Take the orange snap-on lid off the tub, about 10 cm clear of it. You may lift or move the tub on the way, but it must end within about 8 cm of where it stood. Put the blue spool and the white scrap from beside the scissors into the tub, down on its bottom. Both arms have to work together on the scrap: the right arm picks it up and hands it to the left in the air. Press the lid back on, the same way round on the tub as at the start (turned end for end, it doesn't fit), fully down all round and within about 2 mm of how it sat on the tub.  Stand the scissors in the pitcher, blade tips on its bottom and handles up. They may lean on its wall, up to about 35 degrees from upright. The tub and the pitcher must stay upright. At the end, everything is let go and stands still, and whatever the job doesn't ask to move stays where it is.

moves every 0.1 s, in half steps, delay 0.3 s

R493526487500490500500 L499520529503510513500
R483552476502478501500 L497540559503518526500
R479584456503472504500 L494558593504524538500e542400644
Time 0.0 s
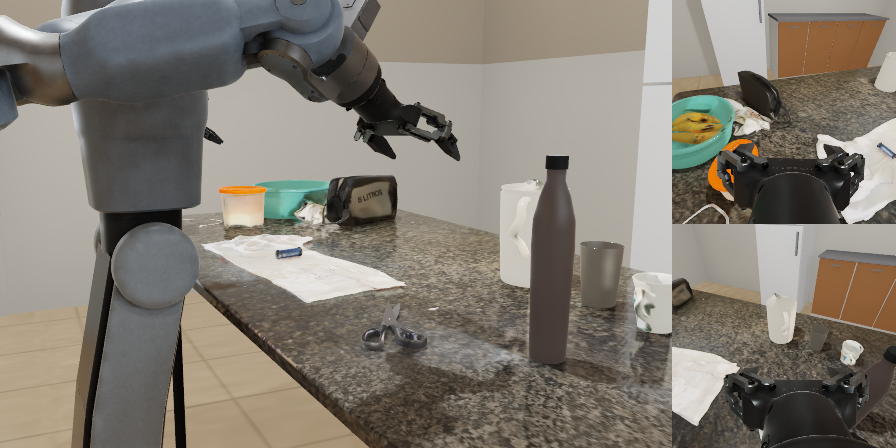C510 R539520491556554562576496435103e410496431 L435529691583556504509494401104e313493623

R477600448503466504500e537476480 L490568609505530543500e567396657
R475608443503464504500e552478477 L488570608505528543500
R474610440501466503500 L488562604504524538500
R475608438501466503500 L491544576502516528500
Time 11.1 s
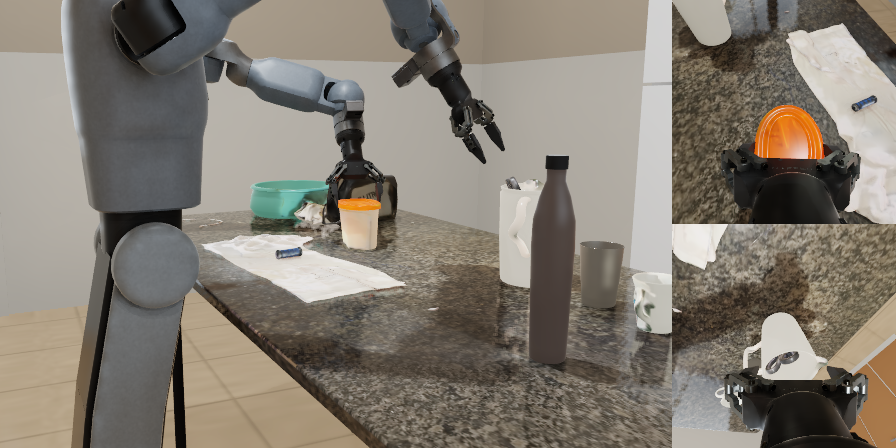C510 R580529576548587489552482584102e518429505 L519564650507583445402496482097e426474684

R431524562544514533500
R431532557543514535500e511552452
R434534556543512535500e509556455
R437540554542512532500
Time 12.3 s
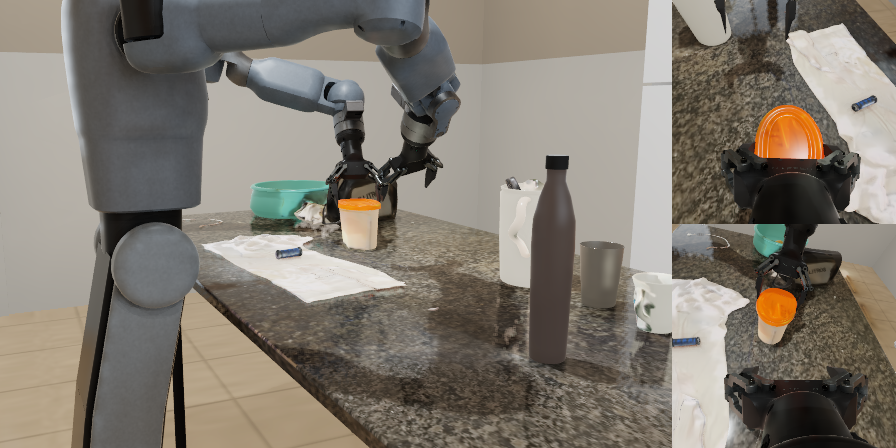C510 R539550614490569572591477535102e523470478 L519564650507583445402496482097e426474684

R454554538533512528500e505550534
R470542525521508520500
R477536515515504514500
R496514509508504506500
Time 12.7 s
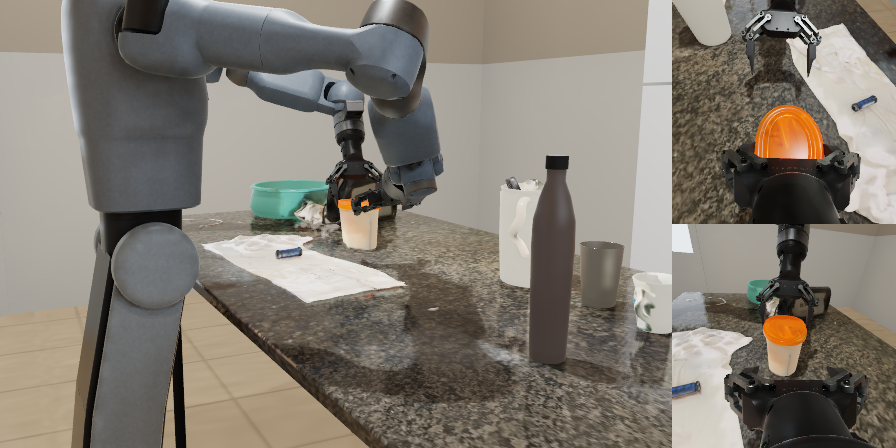C510 R527560624484539590597492521102e523486478 L519564650507583445402496482097e426474684

R502508501e505490512
R504496500e506482510
hold
hold
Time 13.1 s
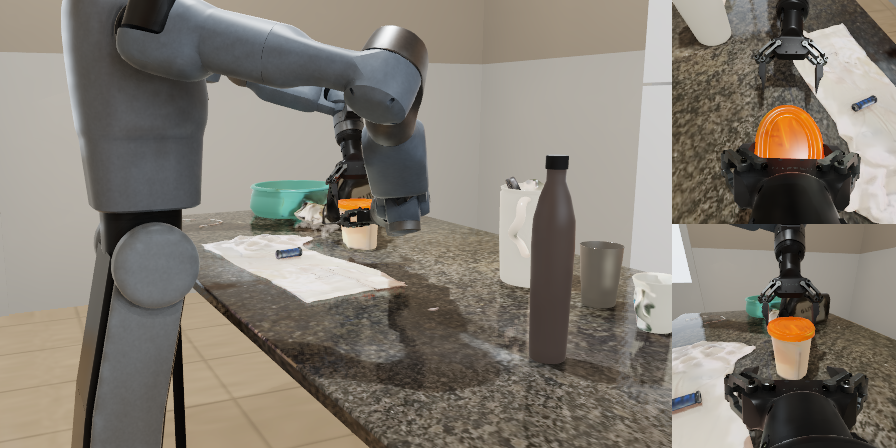C510 R523565626484530594599499517102e523493482 L519564650507583445402496482097e426474684

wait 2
R496508525
R493516550
R489522566e519502579
R494526571e518496589
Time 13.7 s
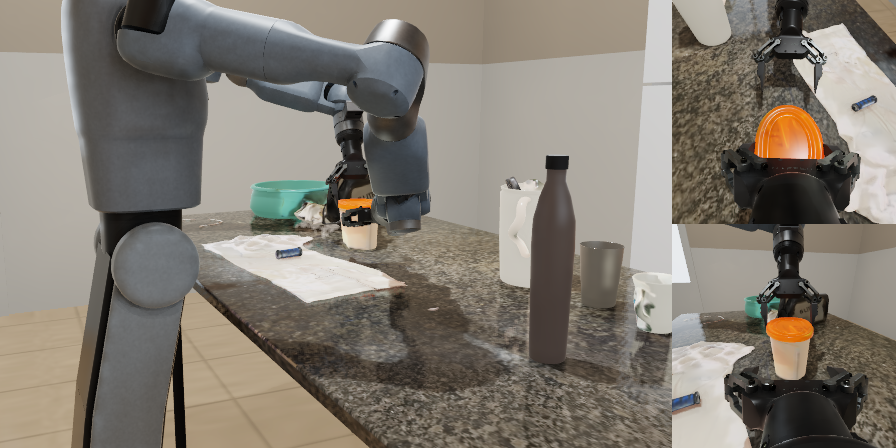C510 R523565627484530594599498517102e524491484 L519564650507583445402496482097e426474684

R494526566
R495524558
R500520545
R500514536e505484561
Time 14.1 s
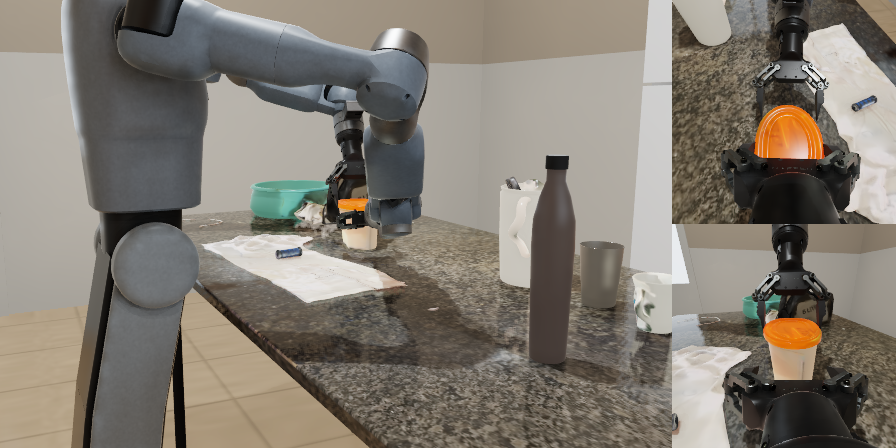C510 R520569641484529594598499517102e526492498 L519564650507583445402496482097e426474684

R504508518500500500460e505476543
R503504504499498497460
R508504497499502497460
R504502497500500500475
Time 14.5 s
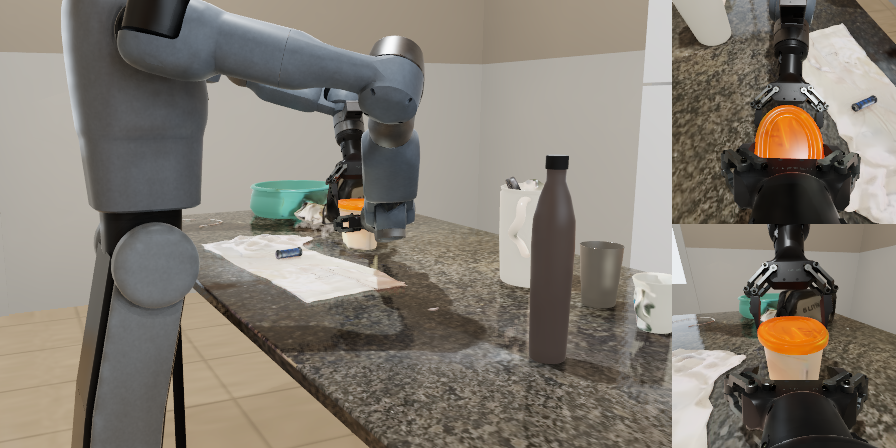C510 R519572650484529594599499517097e527493509 L519564650507583445402496482097e426474684

R501502498500500500475
R501502498500500500475
hold
hold
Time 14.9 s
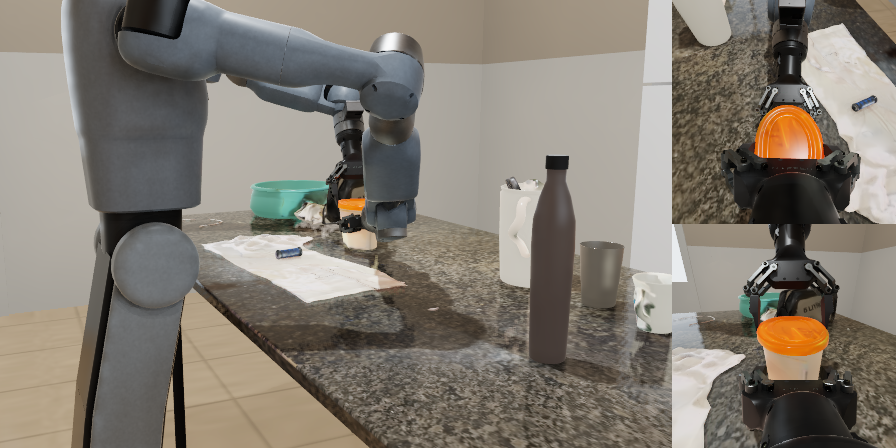C510 R519572650484529594598499517076e527492511 L519564650507583445402496482097e426474684

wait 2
L497494501
L497486501
L497478501
L500470500
R504506497 L502460501e501468498
R504510496 L503452499e501462498
R504502500 L504468502
